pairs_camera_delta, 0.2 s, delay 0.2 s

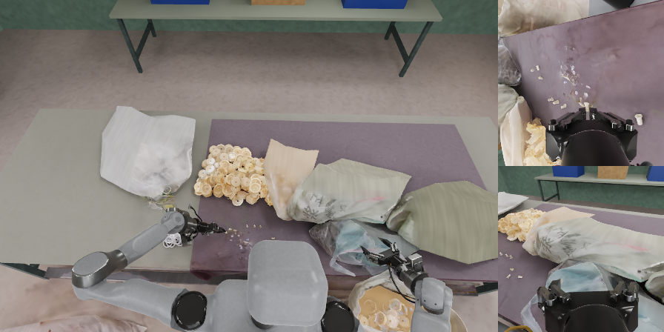R 496 312 1135, -28 -30 91, 93 -31 18, 88. L -121 319 1358, 67 29 68, -73 39 56, 5. Camera 1350, -1 -55 -84

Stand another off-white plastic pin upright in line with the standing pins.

L: position x=+44 y=-14 z=+8 rotation rx=+41.8 ry=+14.1 rz=+20.5 grip=-5
